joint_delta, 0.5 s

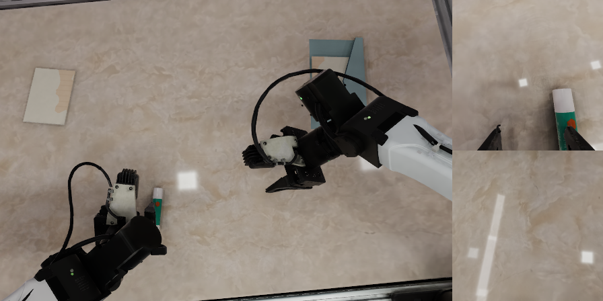R joints 34 109 76 -40 -44 -55, 271 -81 98, -22 69 -70, 98 14 -16, 52. L joints -57 88 37 -11 -28 -38, 239 176 38, 62 -9 -78, -19 -98 -4, 53. Camera 156 -6 752, 25 0 -97, -9 -100 -2

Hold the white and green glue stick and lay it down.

R489528530450428525499 L403513503506389394501
